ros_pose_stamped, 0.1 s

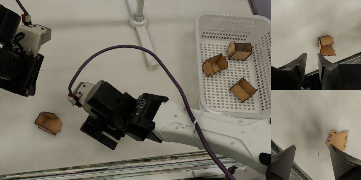R 173 13 53, 19 40 -90, 89 -47 -2, 70. L 252 219 139, 26 -15 -95, -37 -93 5, 22. Camera 21 5 719, 37 -9 -93, -2 -100 9
right_pose: {position: {x: 0.1733, y: 0.0127, z: 0.0529}, orientation: {x: -0.834, y: -0.502, z: -0.190, w: 0.126}}
right_gripper: {position: 0.0700}
left_pose: {position: {x: 0.2523, y: 0.2187, z: 0.1386}, orientation: {x: 0.971, y: -0.185, z: 0.143, w: 0.051}}
left_gripper: {position: 0.0222}

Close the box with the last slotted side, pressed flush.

right_pose: {position: {x: 0.1892, y: 0.0066, z: 0.0721}, orientation: {x: -0.840, y: -0.514, z: -0.141, w: 0.100}}
right_gripper: {position: 0.0702}
left_pose: {position: {x: 0.2987, y: 0.2160, z: 0.1598}, orientation: {x: 0.939, y: -0.180, z: 0.268, w: 0.115}}
left_gripper: {position: 0.0223}
